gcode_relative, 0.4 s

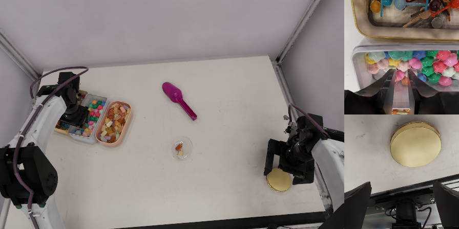R 198 -378 76, -2 0 -100, -40 -92 0, 89. L 458 318 54, 12 31 -94, 95 -32 1, 19. Camera 71 -19 826, 46 -2 -89, -8 -100 -2

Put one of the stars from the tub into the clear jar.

T1 G91 G1 X0.0 Y0.0 Z0.0 A0.0 B0.0 C0.0 S89.6
T2 G91 G1 X1.1 Y0.8 Z0.8 A0.0 B0.1 C-0.2 S17.7
